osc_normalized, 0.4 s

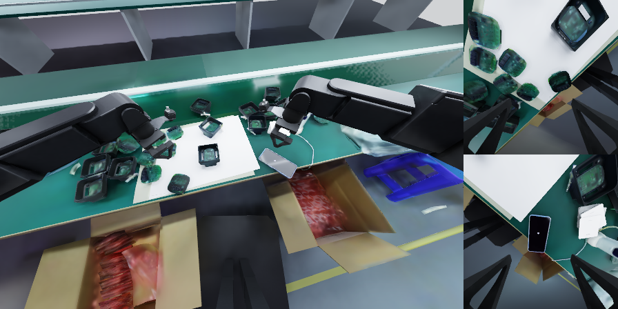R 515 -155 174, 0 1 -100, 86 -50 0, 99. L 464 280 166, 0 0 -100, -64 -77 0, 99. Base. Camera 220 28 551, 49 0 -87, 0 -100 0

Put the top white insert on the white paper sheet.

[0.000, 0.000, 0.000, 0.000, 0.000, 0.000, -0.98, 0.000, 0.000, 0.000, 0.000, 0.000, 0.000, -1.00, 0.122, 0.006, 0.000]
